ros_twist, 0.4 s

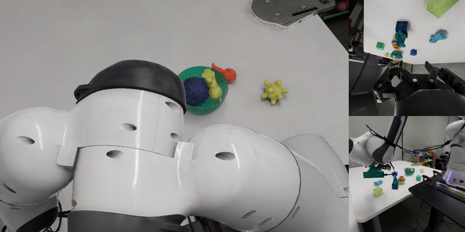R 425 339 206, 48 -66 -57, 77 64 -9, 77. Camera -180 300 1135, 53 -21 -82, -37 -93 0

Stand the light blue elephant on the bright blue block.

twist: {linear: {x: 0.180, y: 0.091, z: -0.194}, angular: {x: 0.22, y: 0.27, z: 0.34}}
gripper: {position: 0.077}
